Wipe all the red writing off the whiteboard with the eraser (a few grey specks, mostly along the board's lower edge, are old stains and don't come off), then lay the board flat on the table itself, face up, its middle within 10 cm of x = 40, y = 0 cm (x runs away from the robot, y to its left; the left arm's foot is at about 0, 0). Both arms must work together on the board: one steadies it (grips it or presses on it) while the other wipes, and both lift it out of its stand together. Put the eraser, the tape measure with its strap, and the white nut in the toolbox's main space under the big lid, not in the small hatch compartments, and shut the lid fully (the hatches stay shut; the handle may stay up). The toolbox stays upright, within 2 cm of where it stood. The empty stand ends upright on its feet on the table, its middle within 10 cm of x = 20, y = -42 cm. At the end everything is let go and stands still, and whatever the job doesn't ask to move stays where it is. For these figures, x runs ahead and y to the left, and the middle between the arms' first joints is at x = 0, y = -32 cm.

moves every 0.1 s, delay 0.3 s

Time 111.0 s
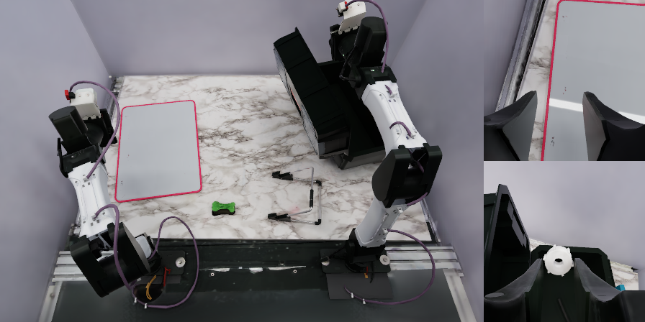C559 R580645443485516598595476518023 L404677386483543589598501518042

R530607486469500500490
R526606478469499501490
R520601469470499503490
R516596465471498504490
R511587461472498505490
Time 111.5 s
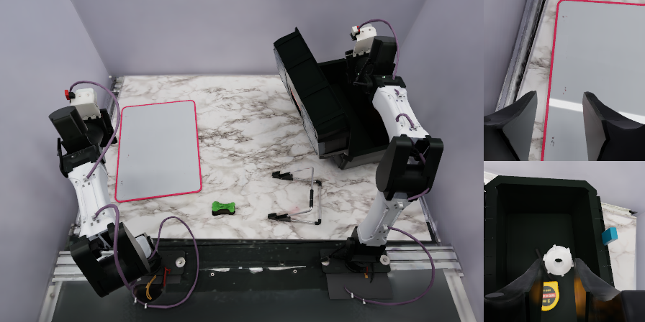C559 R597680440492548587596480519023 L404677386483543589598501518042

R508580460473498505490
R504569461477498505490
R502560463480498505490
R500550472486498505490
R499542481490497504490
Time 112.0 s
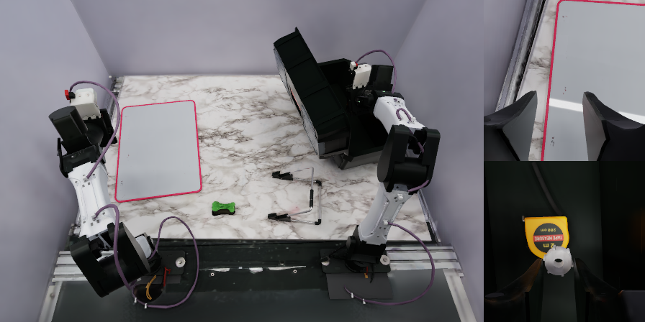C559 R603712427490574566597493522023 L404677386483543589598501518042

R498532489494497503490
R497522495498497502490
R497511499
R498505501
R498502501
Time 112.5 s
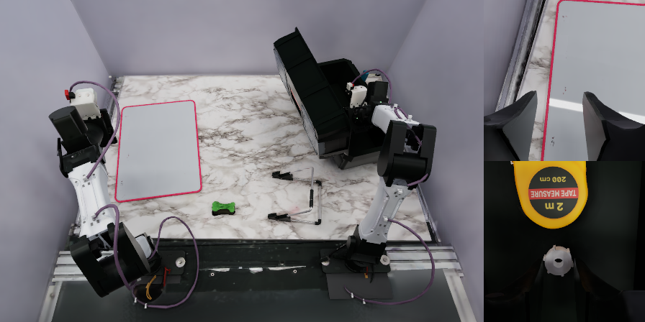C559 R603727419487583555597500523023 L404677386483543589598501518042

R498502500
R498503499
R498503499
R498503499
R499502499
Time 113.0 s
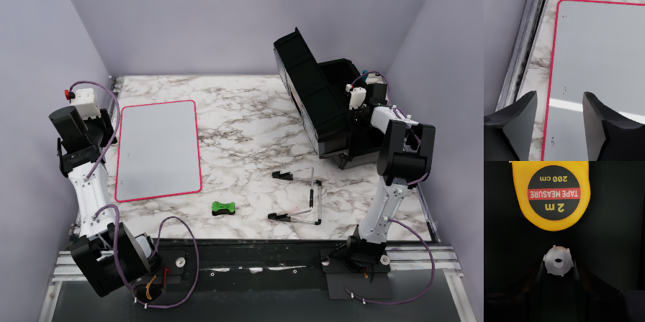C559 R603727420487582556597499523023 L404677386483543589598501518042

hold
hold
hold
hold
R500500500500500500514
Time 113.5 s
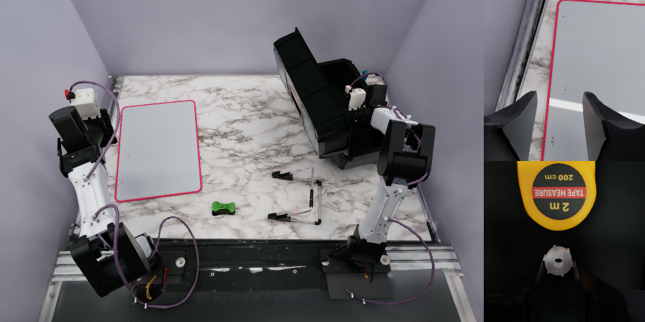C559 R603728419485582556597500525023 L404677386483543589598501518042

R500500500500500500513
R500500500500500500512
hold
hold
hold
hold
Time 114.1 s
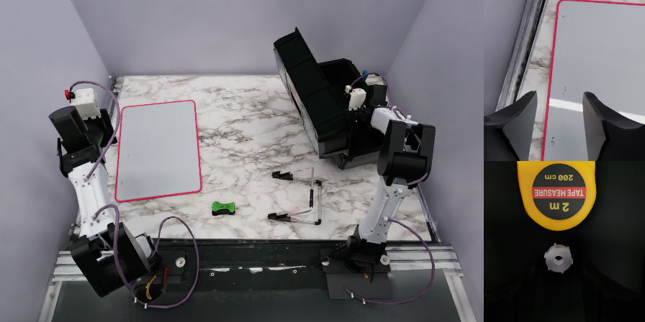C559 R603728419485582556597500525035 L404677386483543589598501518042

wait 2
R500486501
R500471503501500499500
R497443517510499497500
R494414534519498494500
R489390545529497492500
R484374548534496490500
R476370542535496490500
R474370537536496490500
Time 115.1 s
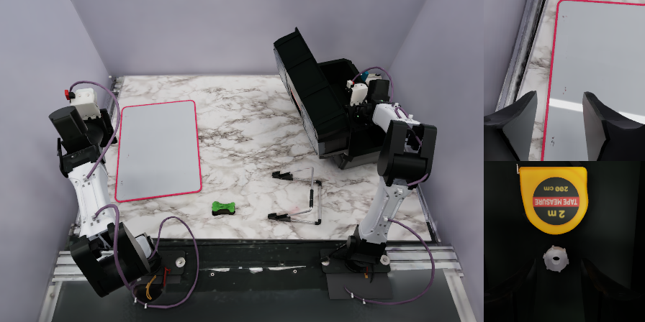C559 R603717425486577562597497526035 L404677386483543589598501518042

R471372528535497492500
R468372521535497493500
R461371512535496495500
R455369505535495496500
R445375494533493498500
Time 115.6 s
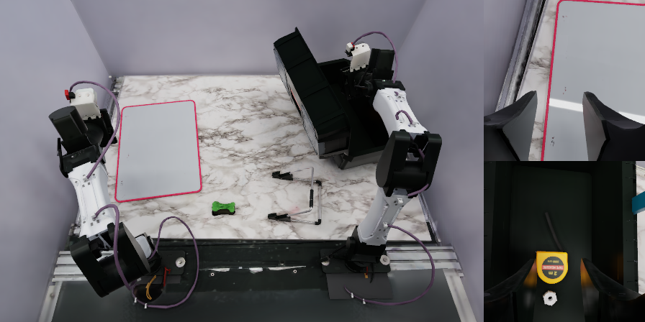C559 R593681438485553584593480529035 L404677386483543589598501518042

R437380487531491500500
R424403478524488501500
R415422472518485502500
R410453467509483502500
R411475464502483501500
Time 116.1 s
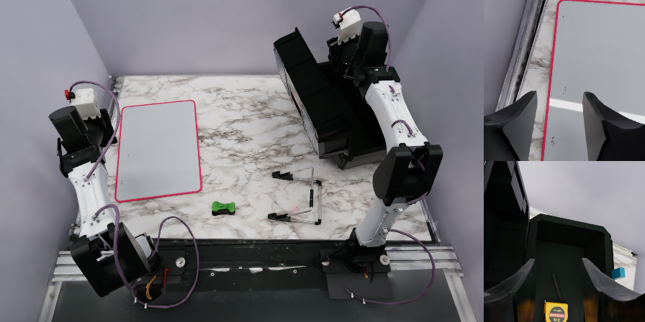C559 R571649439473526593589469534035 L404677386483543589598501518042

R417497461496484499500
R421511459492484498500
R427525456488485495500
R430538455485486493500
R435552452482486491512
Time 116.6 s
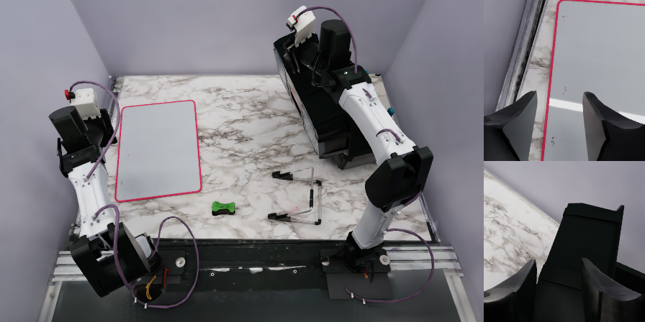C559 R534647427449527582576469557035 L404677386483543589598501518042

R439561450480487489512
R446566444480487486518
R451569438479487485510
R457570431479487483507
R462569428479488482500
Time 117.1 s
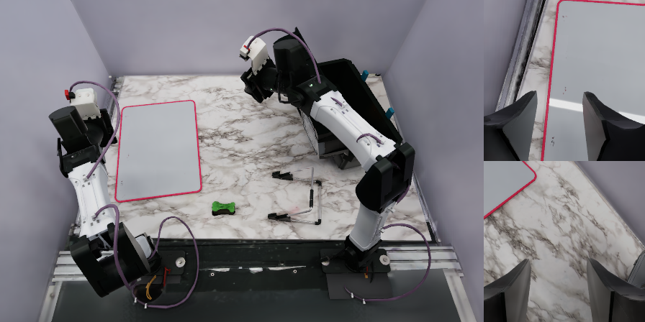C559 R507663409436546561556475579049 L404677386483543589598501518042

R469567423480488480500
R475566420481488479500
R484563417483487477500
R491561415484487476500
R499553422486488476500
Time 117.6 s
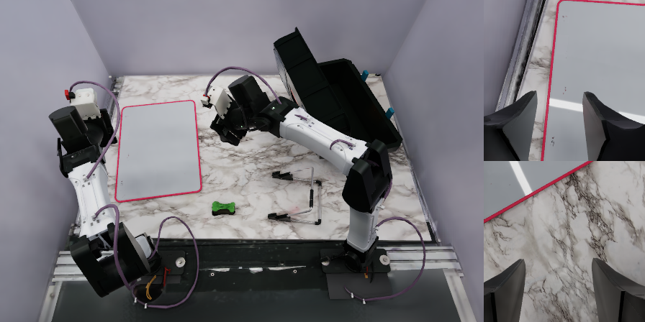C559 R490688382438571532533486593056 L404677386483543589598501518042

R505547428488490477500
R510537441491493480500
R514530450493494482500
R514521464495497486500
R512514475497499489500
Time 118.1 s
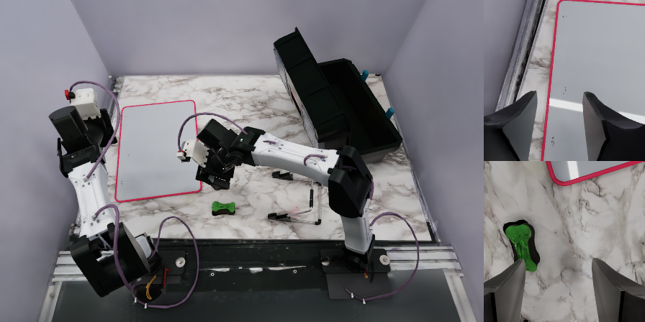C559 R486708353454588508511497599056 L404677386483543589598501518042

R511509485498501491500
R509506490499501493500
R508504492500502494500
R507502493500502495500
R506502494500502496500
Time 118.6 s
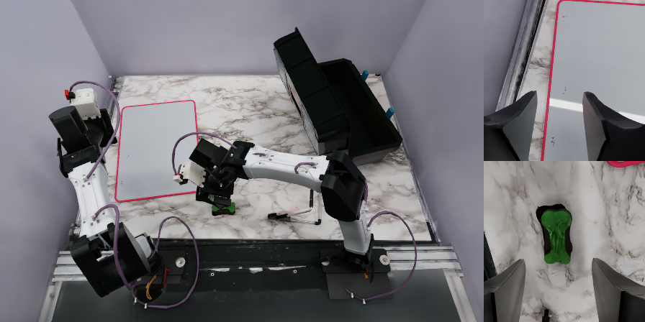C559 R488713345462592501506501600056 L404677386483543589598501518042

R506502494500501496500
R505501494500501496500
R504501496500501497500
R503501498
hold
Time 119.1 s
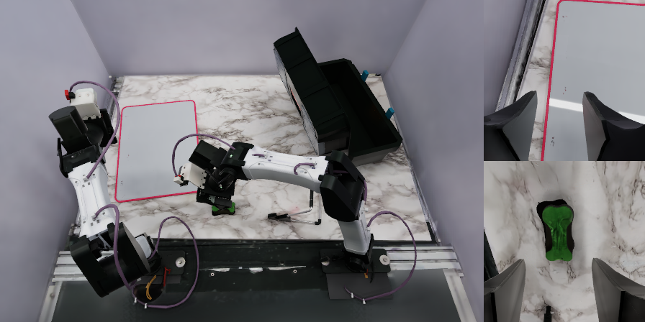C559 R489713344464593502506501600056 L404677386483543589598501518042

hold
hold
hold
hold
hold
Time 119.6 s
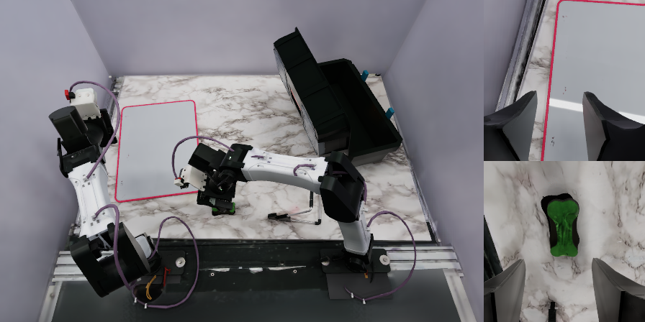C559 R490713343466594502507501600056 L404677386483543589598501518042

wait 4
R499510502501499500500
R498521503
R498534503501498500500
R497542504
R495539505501498502500
R493532506502498503500
R491520507502498505500
R491512507503498505500
R493505506502498504500
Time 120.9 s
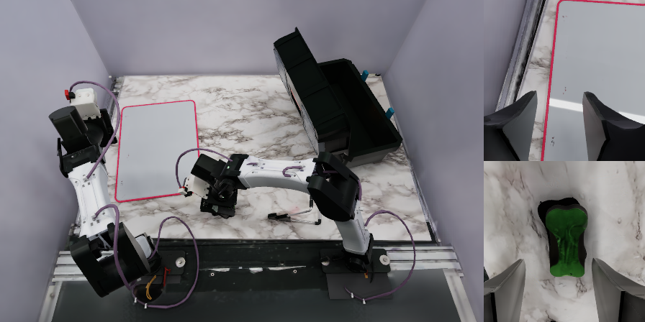C559 R491728342470595500507502600056 L404677386483543589598501518042

R494502504502498503500
R496501504
R497502503
R499502503
R499502503
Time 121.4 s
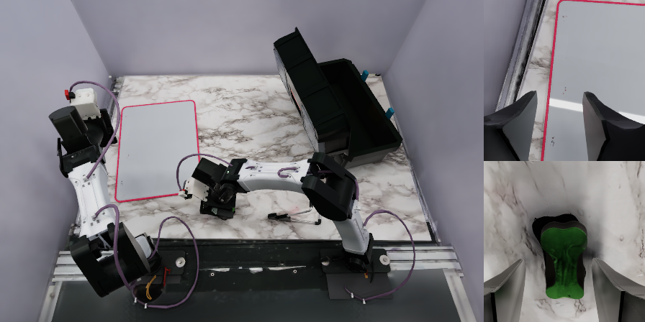C559 R490731343467594502506501600056 L404677386483543589598501518042

R499502503
hold
hold
hold
hold
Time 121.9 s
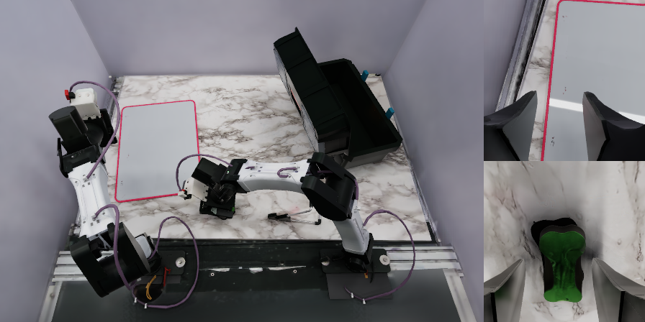C559 R489731343466594502505500600056 L404677386483543589598501518042

hold
R501499500499500500460
R501500500499500500460
R501499500499500500471
R500500499499500500491
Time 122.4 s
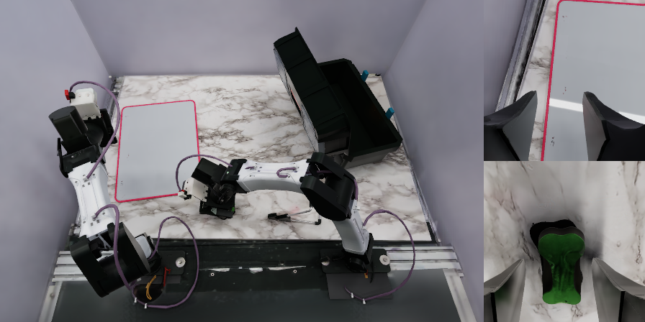C559 R489731344466594502505500600046 L404677386483543589598501518042

R500500498499500500491
R500500498499500500491
R500500498
R500500498
R500500498
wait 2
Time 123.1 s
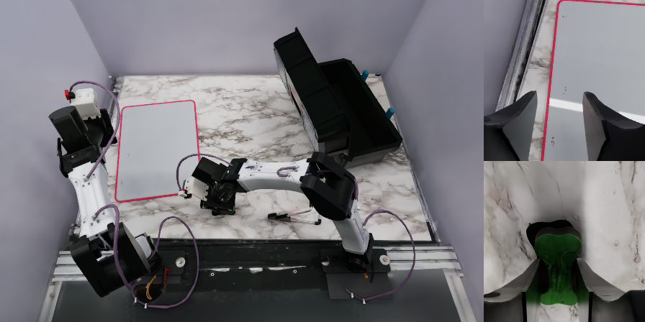C559 R489731344466594502505500600026 L404677386483543589598501518042

R500485500
R500471501
R495449524504505507490
R487427547509509516490
R488415570514513523490
R493405582517515527490
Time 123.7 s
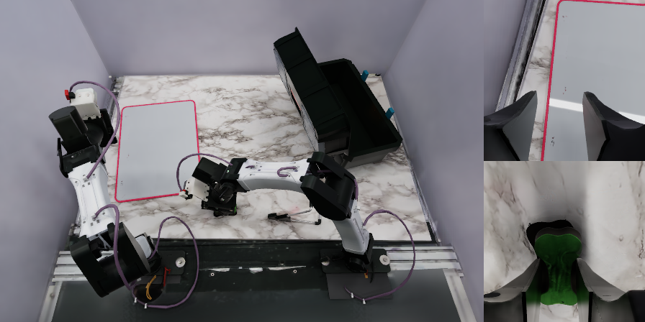C559 R490729343468595500505501600026 L404677386483543589598501518042

R499401584520515527490
R501401583522514527490
R508402580524514526490
R514401578525514525490
R523397575526514524490
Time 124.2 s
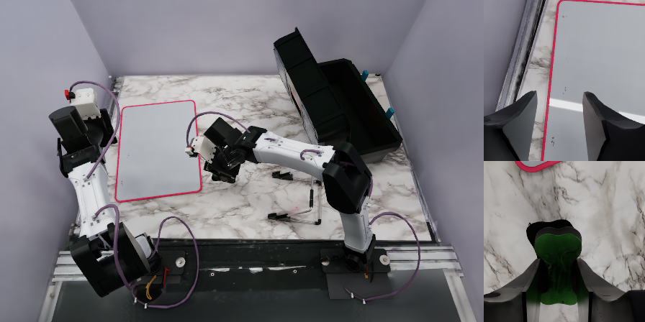C559 R491707371450584520526492596026 L404677386483543589598501518042

R528391573528514523490
R535387568529515522490
R541385563530515521490
R548386557531515519490
R555386552531516517490
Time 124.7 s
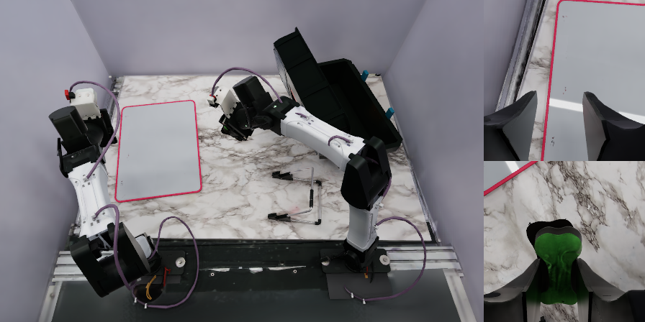C559 R502684398442567547547480586026 L404677386483543589598501519042

R562388546531517515490
R567389542531518513490
R576394536530519511490
R582399531529520509490
R590413526526522505490
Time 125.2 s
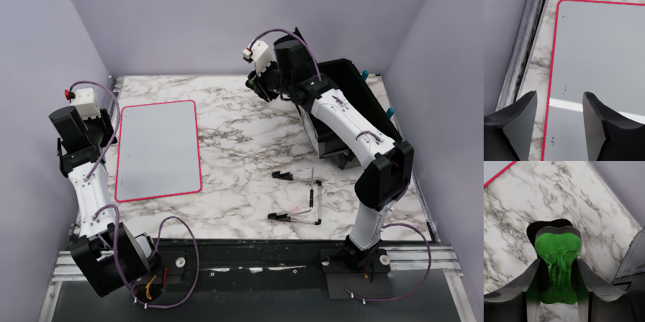C559 R522659418446545571566470569026 L404677386483543589598501519042

R594425522523523503490
R595450519516523500490
R595470517510524498490
R587498512502522497490
R578521508495519496490
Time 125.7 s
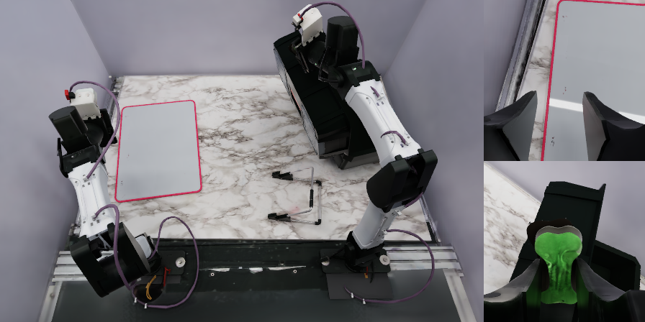C559 R555644431466531589582463544026 L404677386483543589598501519042

R565548502486516497490
R557568499480513498490
R549582493475511499490
R544592488472510501490
R538593478470509502490
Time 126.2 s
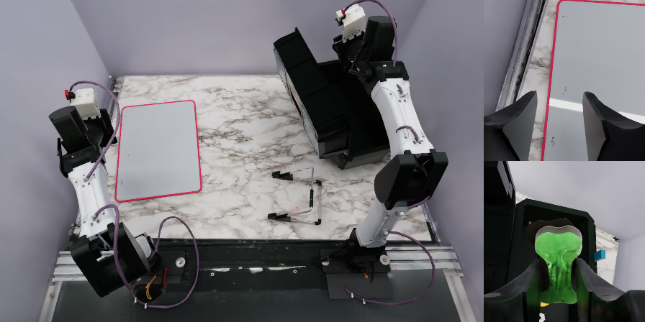C559 R585655435488541590589465528026 L404677386483543589598501519042

R532590471471508504490
R526585464471507505490
R521583459471506506490
R516574457472506507490
R512568455473506508490
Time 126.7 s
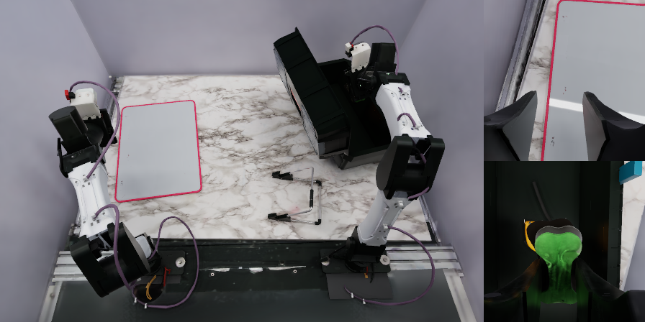C559 R601692426496573568593478529026 L404677386483543589598501519042

R508556458477505507490
R506548461480505506490
R502539472486504505490
R501534482491503504490
R500525492496502502490
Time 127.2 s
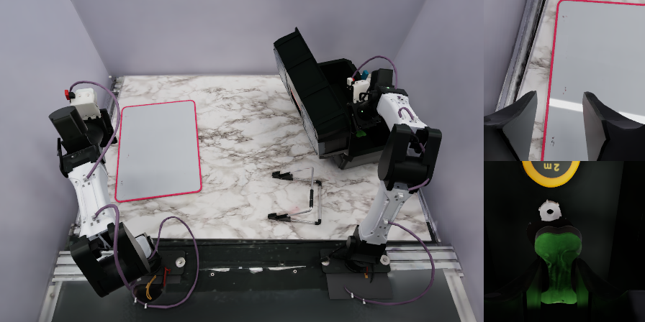C559 R606718410493592540596495528025 L404677386483543589598501519042

R500517498
R501507504
R502501507503502500490
R502499506503502500490
R501499505502502500490
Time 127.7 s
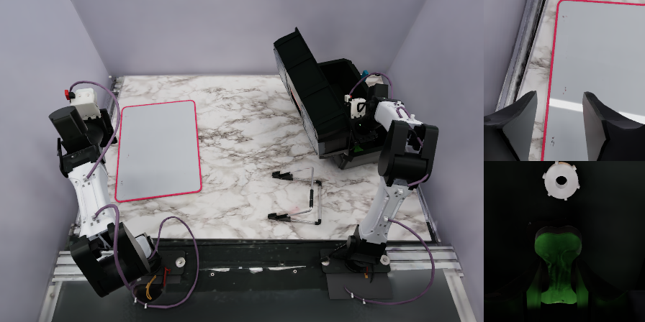C559 R606728403491595530596500527025 L404677386483543589598501519042

R501499504
R501499504
R501499504
R501500503
R501500502
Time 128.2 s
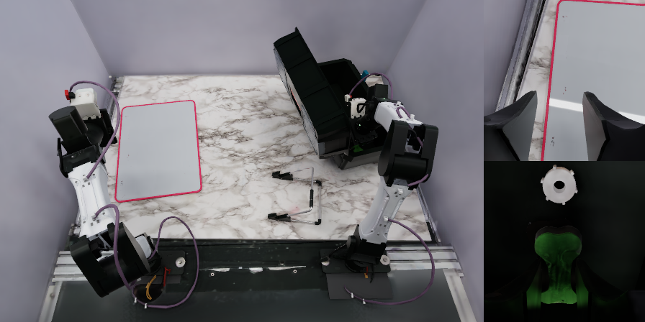C559 R606728404491594532597500526025 L404677386483543589598501519042

hold
hold
hold
hold
R501499500500500500523
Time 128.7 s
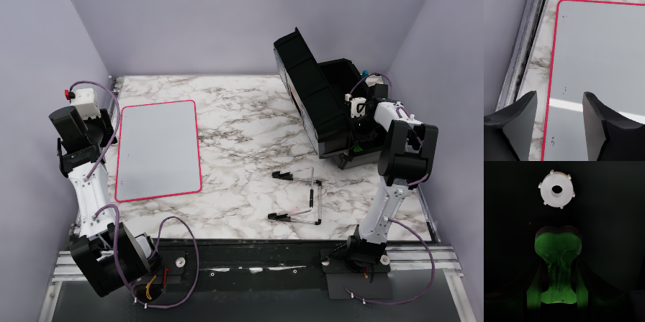C559 R606728405492594532597500525025 L404677386483543589598501519042

R501499500500500500523
R501499500500500500519
hold
hold
hold
hold
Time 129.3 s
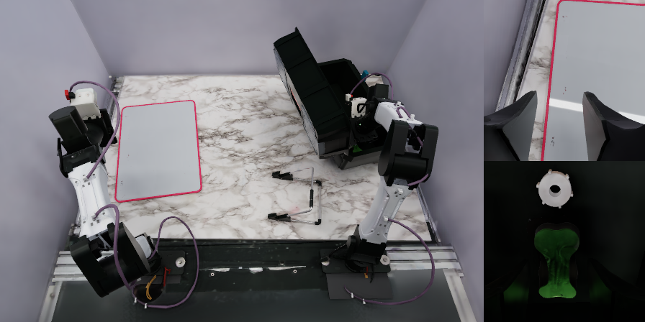C559 R607728405492594532597500525047 L404677386483543589598501519042

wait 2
R499485502501499500500
R499471504502499499500
R497447524513495495500
R494427543524491491500
R490411556533487487500
R486398564540485483500
R483389566544484479500
R484386562545486478500
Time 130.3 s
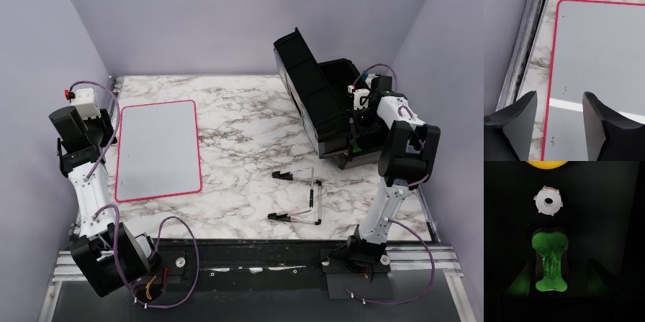C559 R607717413493590542596494528047 L404677386483543589598501519042

R483383555545488477500
R482378549545490476500
R476373540546491476500
R470368533547491477500
R461367523547492478500
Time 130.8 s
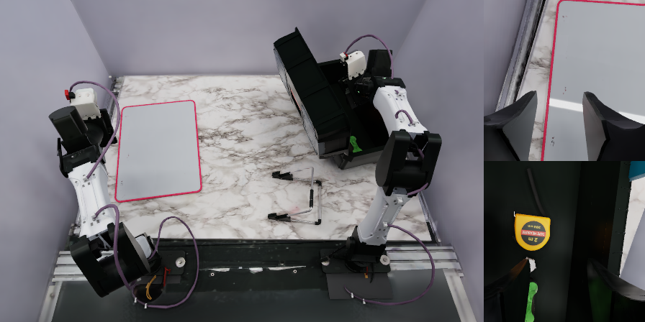C559 R600687433497565576585462535047 L404677386483543589598501519042

R455365515547492479500
R445371505546493479500
R437377497545492480500
R427393488542492481500
R420407482539492482500
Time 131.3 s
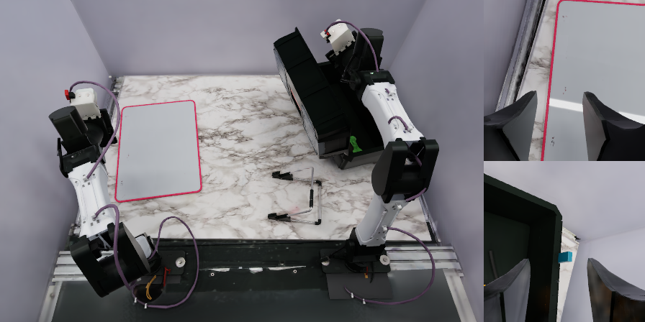C559 R584655445494527596568430524047 L404677386483543589598501519042

R416430477534493482500
R414452474529494482500
R418483473523496482514
R421510476517498481514
R427538480511500479520
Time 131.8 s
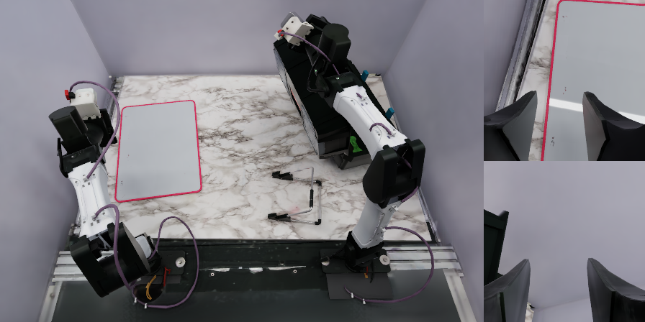C559 R549631442478493597547412505047 L404677386483543589598501519042

R433553482508501478510
R448566482505503476507
R459570482505505476500
R478575485504507476500
R491579488503508475500
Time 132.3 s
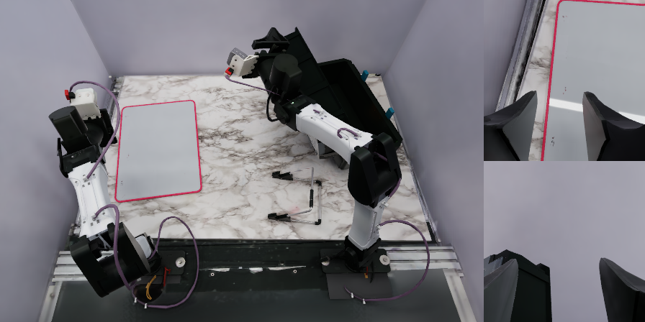C559 R518647434465492594521402500070 L404677386483543589598501519042

R510580492501510475500
R523577494501512475500
R536566497501513478500
R547556501501514480500
R555541504502516484500
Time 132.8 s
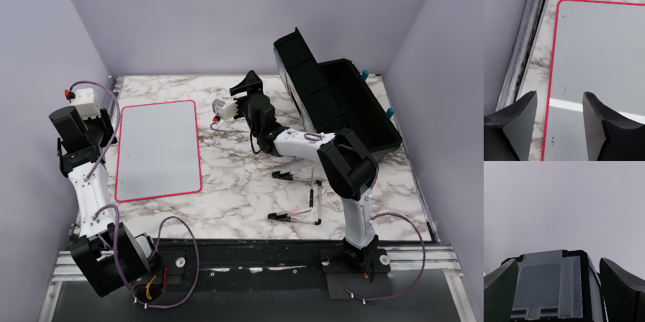C559 R513684430470509595486401505070 L404677386483543589598501519042

R563530507503518487500
R559512504504521493500
R551501498506523497500
R537491495507520501500
R528489493507517502500
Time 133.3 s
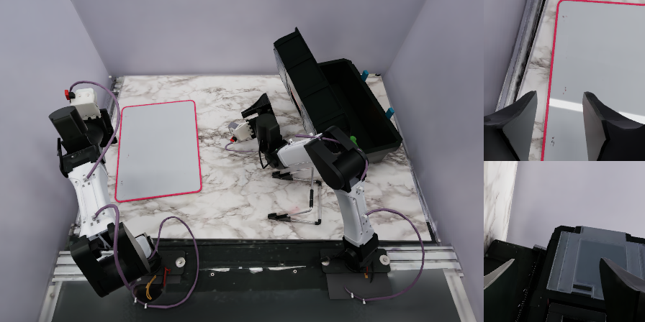C559 R531706432488519597465407514070 L404677386483543589598501519042

R519494493505511502500
R513496493504508502500
R509498493503506501500
R507499494502505501500
R507500494502504501500
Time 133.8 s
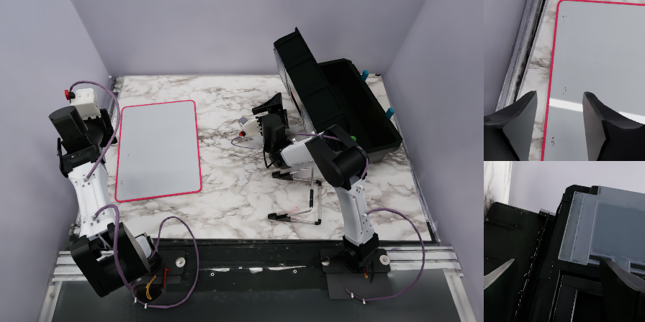C559 R540703432503515599467407515070 L404677386483543589598501519042

R507500495502503501500
R505500495502503501500
R503499497
R501498499
hold
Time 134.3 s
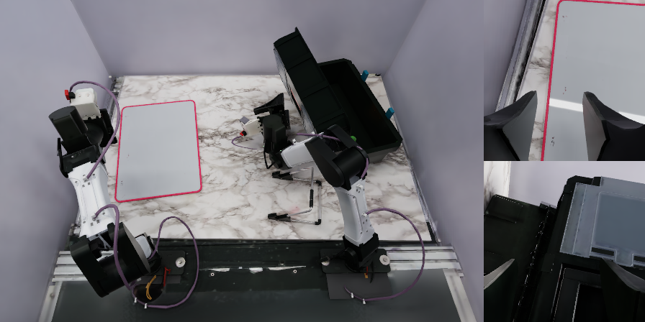C559 R542704431506514599468407515070 L404677386483543589598501519042

R498500499
R498501499
R498502499
R498502499
R498501500
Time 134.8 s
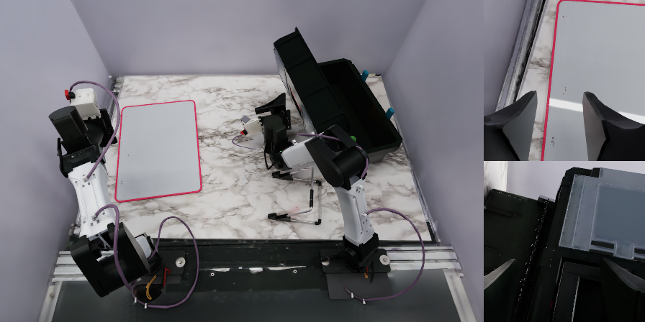C559 R542703431508512599469406514070 L404677386483543589598501519042

R498501500
R498501500
R498501500
R505499498500503501500
R512497497501507502500
R520496494502512503500
R525494493503515504500
R524493493504514504500
R521492494504512504500
R518492495504510504500
R516493495503509503500
R514493496503508503500
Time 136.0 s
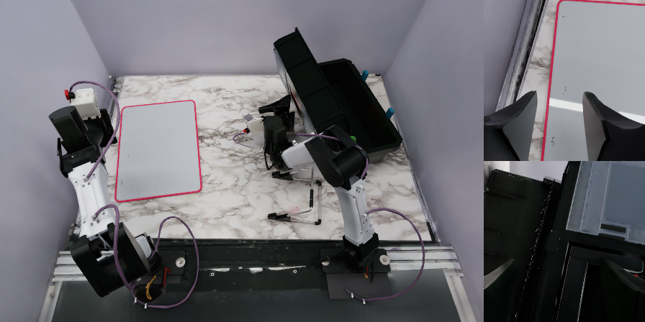C559 R548703429519511598472405516070 L404677386483543589598501519042

R514493496503508503500
R511494497503506503500
R509494498502505502500
R507494499502503502500
R506495500502503502500
